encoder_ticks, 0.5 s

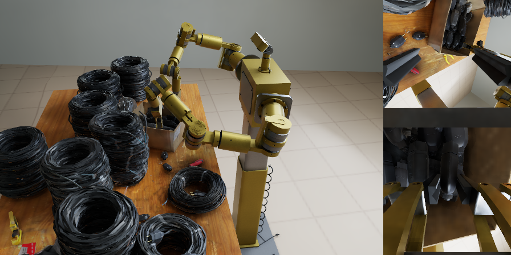R joints 15 76 -27 -75 104 84 95, 407 -299 130, 5 -21 -98, -42 -89 17, 26. L joints -10 83 -23 -42 -108 86 -50, 491 12 340, -12 -64 -76, -6 -76 65, 89. Camera 492 1559 1326, -9 -82 -56, -99 11 0
2223,2910,1740,1197,3226,3004,3131,26,1931,2996,1790,1574,819,3028,1483,89

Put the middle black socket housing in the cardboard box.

2222,2911,1740,1197,3226,3004,3131,57,1931,2996,1790,1574,819,3028,1483,91
